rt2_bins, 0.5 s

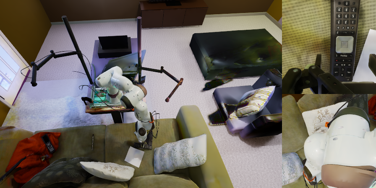R 413 247 63, -1 0 -100, 98 -21 -1, 75. Camera 905 190 1648, -58 5 -81, 9 100 0

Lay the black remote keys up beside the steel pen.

0 128 128 129 128 128 128 41
